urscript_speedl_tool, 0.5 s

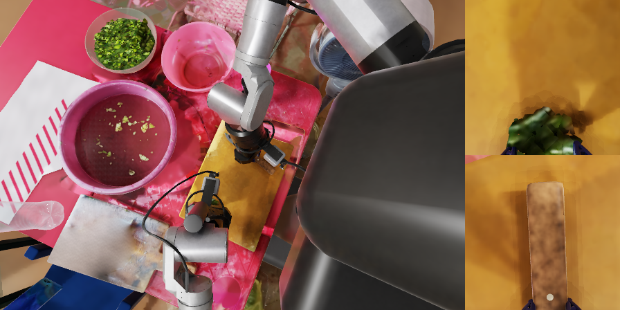R 75 789 157, 29 93 -24, -64 0 -77, 19. L -61 790 5, 5 95 30, 99 0 -17, 35. Camera 841, 0 98 21, 100 0 0

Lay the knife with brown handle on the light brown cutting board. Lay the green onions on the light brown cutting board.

speedl(in_tool([-0.004, 0.002, 0.010, 0.00, 0.00, 0.00]), a=5) # right
rq_move(145) # right
speedl(in_tool([-0.004, 0.001, 0.011, 0.00, -0.01, 0.00]), a=5) # left
rq_move(83) # left
